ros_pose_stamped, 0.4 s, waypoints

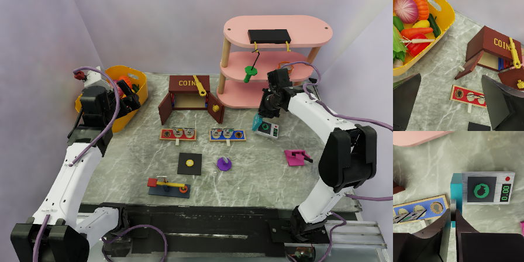R 420 -213 131, 56 1 -83, -21 -96 -16, 7. L 356 299 264, 94 5 -33, 18 -91 37, 85. Camera -144 44 846, 55 1 -83, 2 -100 1
right_pose: {position: {x: 0.4199, y: -0.2126, z: 0.1305}, orientation: {x: -0.948, y: 0.126, z: -0.290, w: 0.045}}
right_gripper: {position: 0.0068}
left_pose: {position: {x: 0.3558, y: 0.2990, z: 0.2639}, orientation: {x: 0.795, y: 0.183, z: 0.570, w: 0.099}}
left_gripper: {position: 0.0852}

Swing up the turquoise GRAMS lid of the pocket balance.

right_pose: {position: {x: 0.4232, y: -0.2062, z: 0.1150}, orientation: {x: -0.956, y: 0.107, z: -0.266, w: -0.068}}
right_gripper: {position: 0.0000}
left_pose: {position: {x: 0.3558, y: 0.2990, z: 0.2642}, orientation: {x: 0.795, y: 0.183, z: 0.570, w: 0.099}}
